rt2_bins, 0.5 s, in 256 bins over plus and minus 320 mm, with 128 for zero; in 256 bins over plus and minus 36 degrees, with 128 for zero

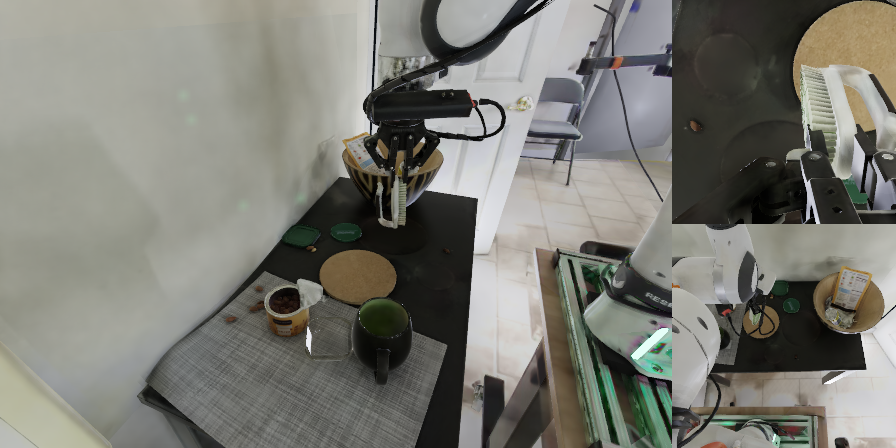R 447 8 263, -2 -4 -100, 92 40 -3, 19. Camera 320 563 540, 35 -75 -56, -91 -41 -2

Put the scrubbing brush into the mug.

0 112 181 126 99 117 148 254
